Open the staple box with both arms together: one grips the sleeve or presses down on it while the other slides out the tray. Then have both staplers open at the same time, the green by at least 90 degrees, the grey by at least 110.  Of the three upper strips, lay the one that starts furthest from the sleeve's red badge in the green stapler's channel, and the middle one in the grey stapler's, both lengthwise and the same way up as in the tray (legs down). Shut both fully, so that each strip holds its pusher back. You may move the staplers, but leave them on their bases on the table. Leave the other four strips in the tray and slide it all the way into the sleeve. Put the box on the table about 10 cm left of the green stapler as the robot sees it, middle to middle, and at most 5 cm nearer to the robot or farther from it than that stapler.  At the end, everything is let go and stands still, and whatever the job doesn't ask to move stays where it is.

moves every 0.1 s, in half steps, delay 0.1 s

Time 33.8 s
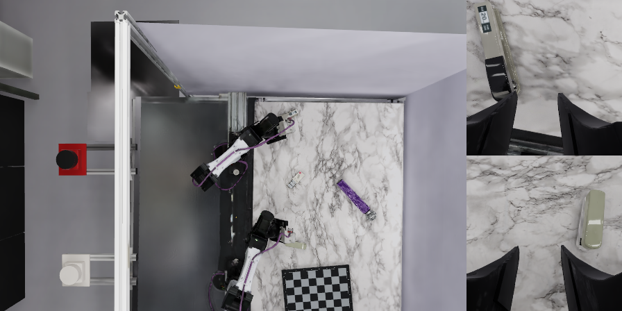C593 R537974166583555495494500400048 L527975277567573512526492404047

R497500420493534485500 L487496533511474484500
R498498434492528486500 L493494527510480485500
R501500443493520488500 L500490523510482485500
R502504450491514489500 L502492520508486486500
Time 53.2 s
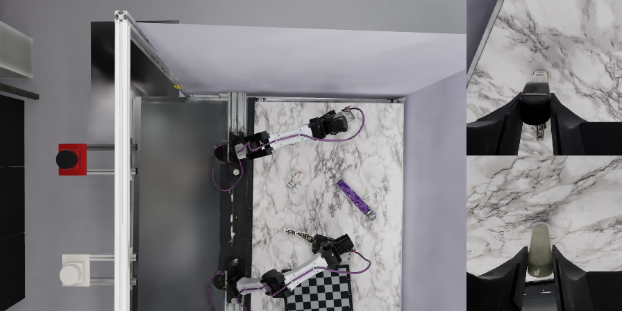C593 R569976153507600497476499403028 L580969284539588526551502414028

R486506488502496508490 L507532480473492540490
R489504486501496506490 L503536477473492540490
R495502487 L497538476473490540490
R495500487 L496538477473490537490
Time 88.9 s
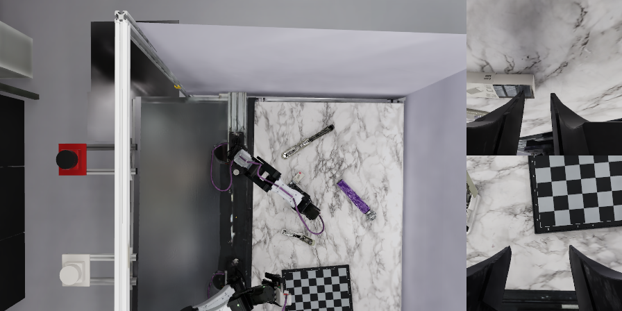C593 R528954111579562500500499400068 L541997209502600506434506425030

hold
hold
hold
hold
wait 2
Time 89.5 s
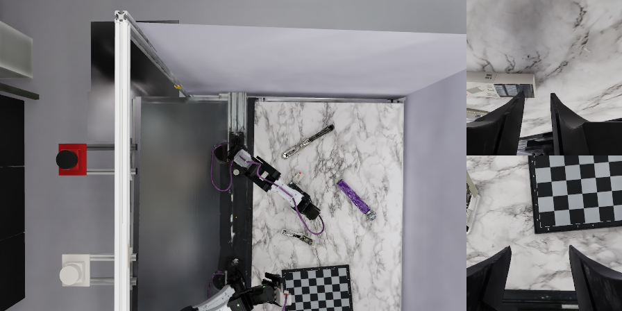C593 R528954111579562500500499400068 L541996209503600505434506425030

hold
L498502501
L498504501
L498508501
L500508500
L502510499
L503510498
L503510498
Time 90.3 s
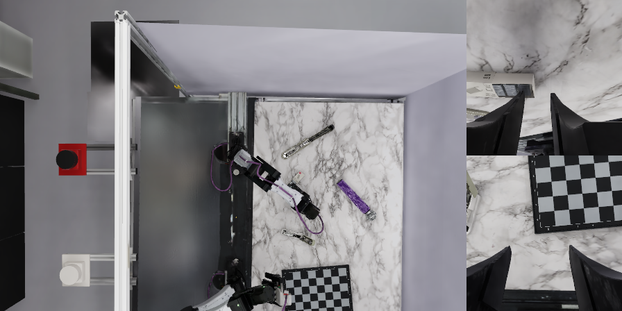C593 R528954111579562500500499400068 L541997210502600505434506425030

L502508499
L502508499
L502508499
L502506499
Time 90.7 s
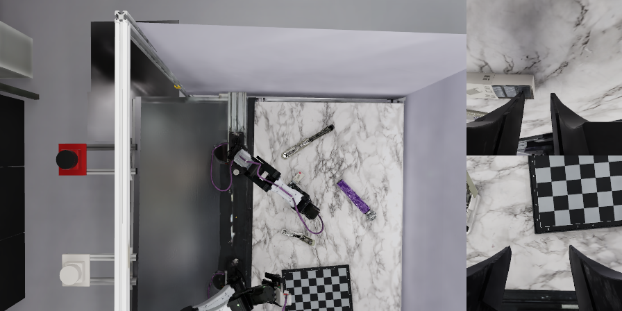C593 R528954111579562500500499400068 L541997209503600505434506425030

L502506499
L502506499
L502506499
L502506499
L502506499
L500506500
L500504500
L500504500
L500504500
L500504500
L500504500
L500504500
L500504500
L500504500500500500504
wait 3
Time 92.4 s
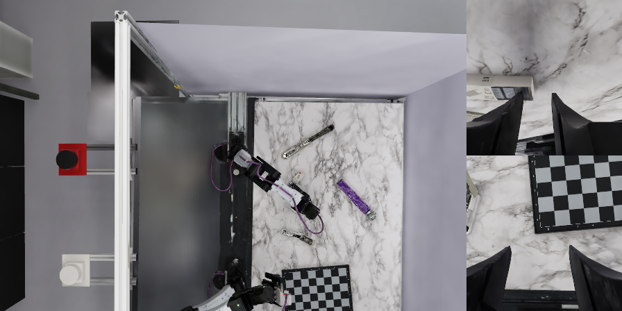C593 R528954111579562500500499400068 L541997209502600504434505425033

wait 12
L500498500
L500494500
L500492500
L500490500
L500486500
L501484502
L501482502
L500480500
L500478500
L500476500
L502476499
L502476499
L502476499
L502476499
L502476499
L503478501
L499482503
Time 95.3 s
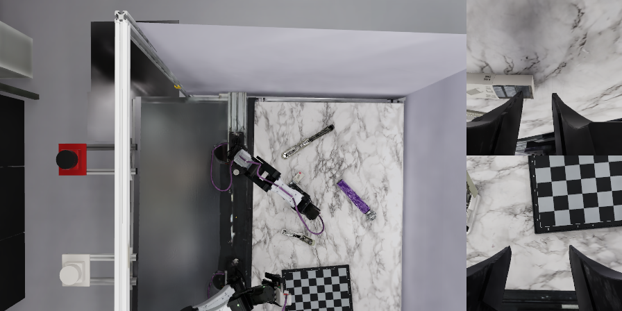C593 R528954111579562500500499400068 L542996209503600504434505425033

L499486503
L499488503
L502490499
L503492498
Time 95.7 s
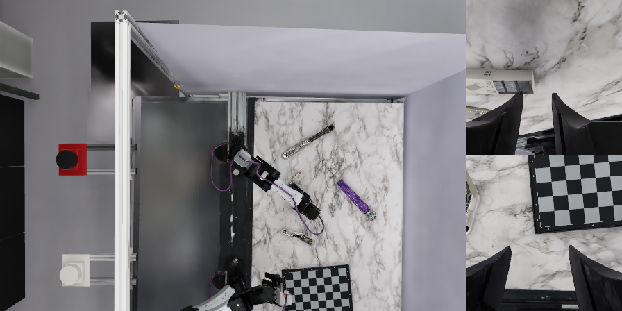C593 R528954111579562500500499400068 L541995209502600505434505425033

L503496498
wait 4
L502506499
L502512499
L502516499
L500520500
L500520500
L498522501
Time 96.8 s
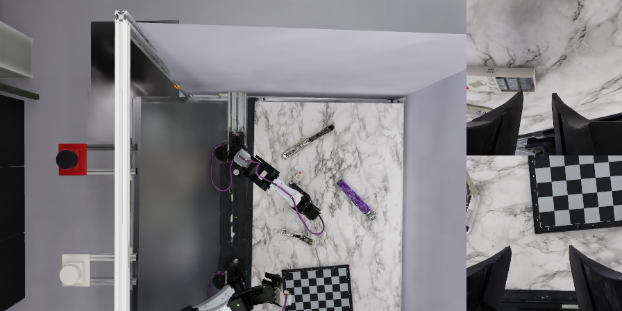C593 R528954111579562500500499400068 L542994209503600504434505425033

L497524502
L495526503
L495526503
L493528504
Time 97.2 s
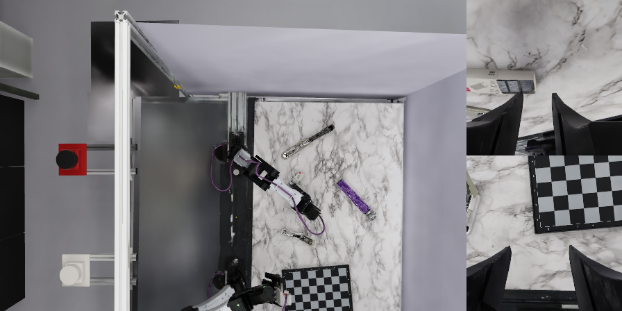C593 R528954111579562500500499400068 L542994208504600504434505425033

L492528507
L491528508
L491528508503500505505
L490526506503500505505
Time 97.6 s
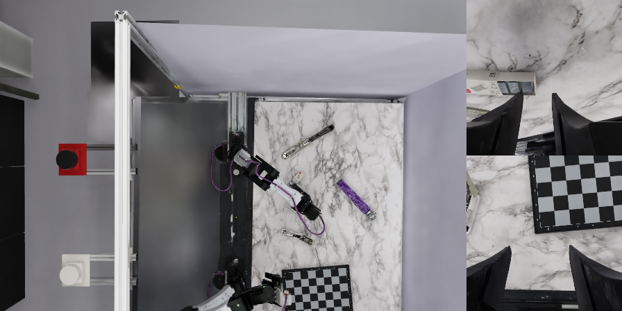C593 R528954111579562500500499400068 L543994208505600503434506425034

L490526506503500505500
L490526506503500505500
L490524506503500505500
L493518504
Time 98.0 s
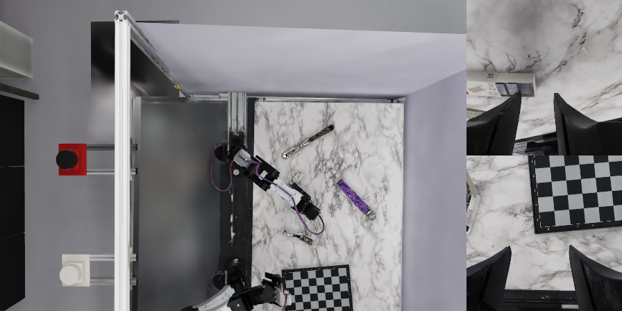C593 R528954111579562500500499400068 L542996209504600504434505425038

L497510502
hold
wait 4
L500502500500500500505
L500502500500500500505
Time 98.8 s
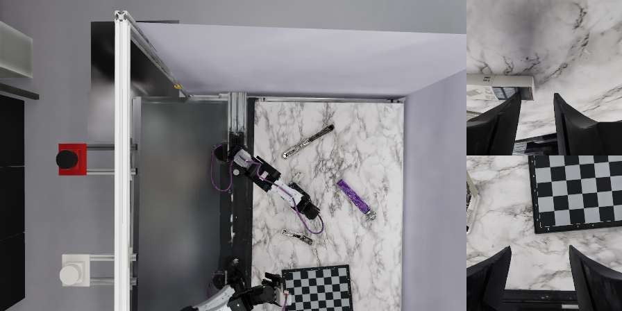C593 R528954111579562500500499400068 L541997209503600505434505425039

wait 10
L499498498
L499494498
L499488498
L499484498
L499478498
L499474498
L499474498
L501474497
L502474499
L502474499
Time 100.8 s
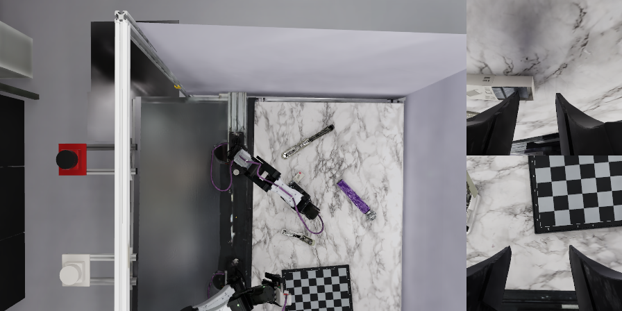C593 R528954111579562500500499400068 L541997209503600505434505425042

L503476498
L502480496
L502484496
L502488499
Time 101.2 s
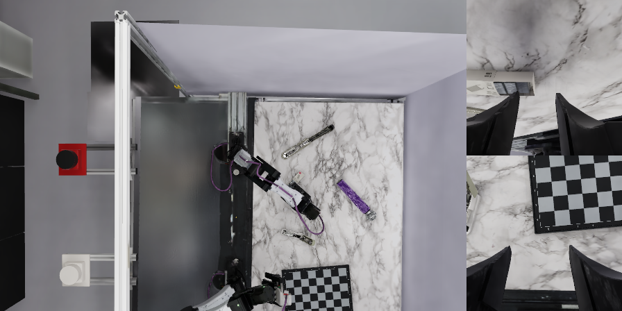C593 R528954111579562500500499400068 L541995209502600505434505425042

L503492498
L503496498
hold
hold
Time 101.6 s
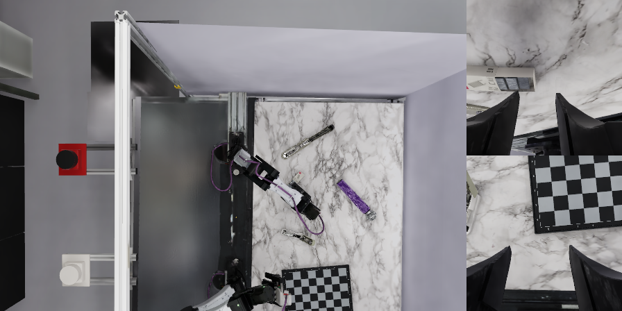C593 R528954111579562500500499400068 L541994209503600505434505425042

hold
L513502511500500500488
L521500520500500500488
L520500518500500500490
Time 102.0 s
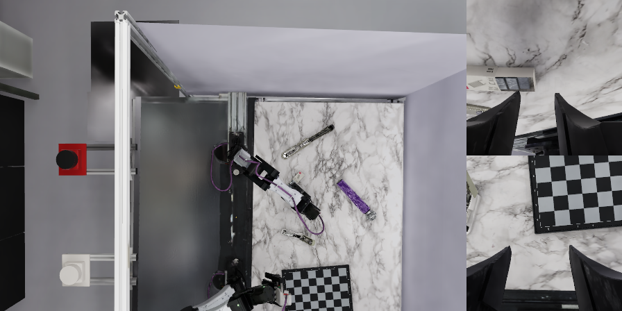C593 R528954111579562500500499400068 L542994209503600505434505425036

L524502521
L519504519
L519504519
L516506519
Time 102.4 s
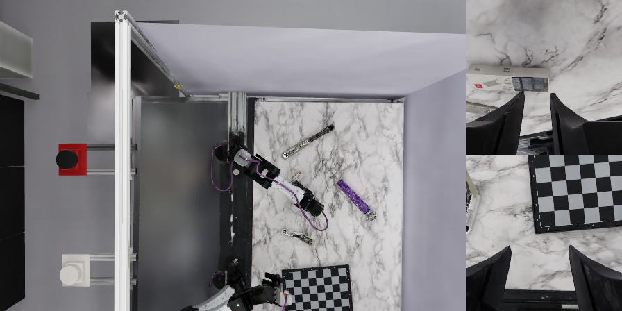C593 R528954111579562500500499400068 L545993212504600504435505424030

L509508511501506502500
L503512505502506503500
L497514499502506503500
L497516499
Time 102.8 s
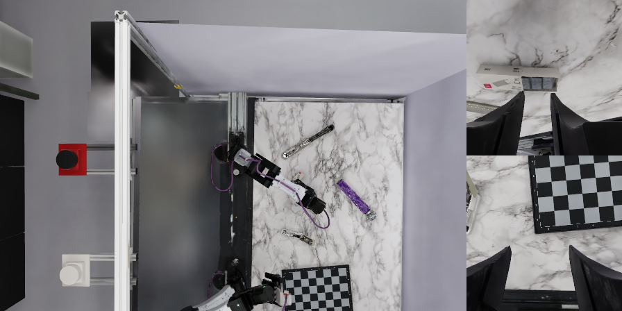C593 R528954111579562500500499400068 L547993214504600504435506424030

L496518498
L495518499
L495520499
L492520498
L492522498
L491524496
L491524496
L491524496
L491524496
L492524498
L490522499
L490520503
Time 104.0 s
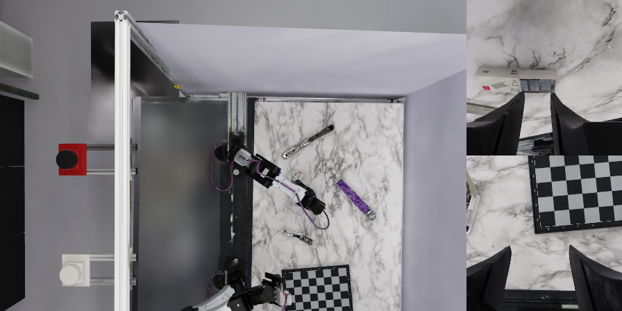C593 R528954111579562500500499400068 L546994213504600504434506425030

L493512504
L498504501
hold
hold
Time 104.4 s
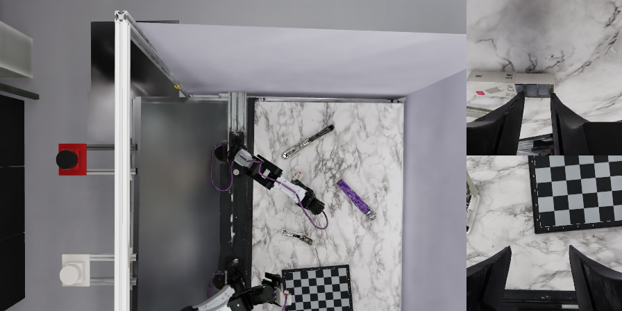C593 R528954111579562500500499400068 L545996214502600505434505425030

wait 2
L501498502
L502498503
L502498503
L502498503
L502498503
L502498503
L502498503
L502498503
hold
L503498501
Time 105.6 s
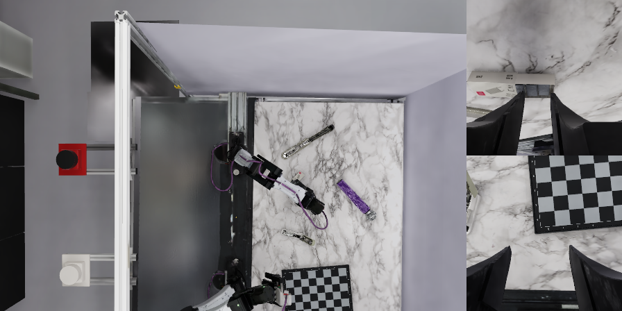C593 R528954111579562500500499400068 L546996214503600505434505425030

L503498501
hold
hold
L504498500
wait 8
L500502500500500500506
L500502500500500500506
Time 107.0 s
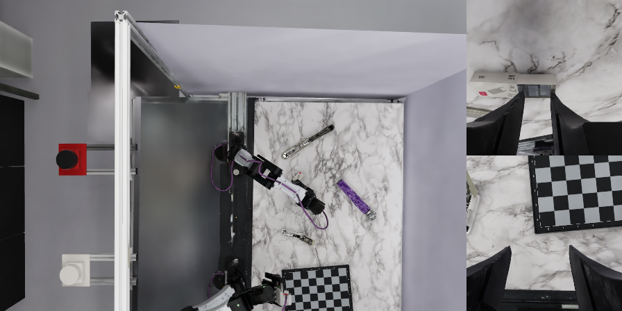C593 R528954111579562500500499400068 L546996214503600505433505426031

hold
hold
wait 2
L498500501500500500495
L498500501500500500495
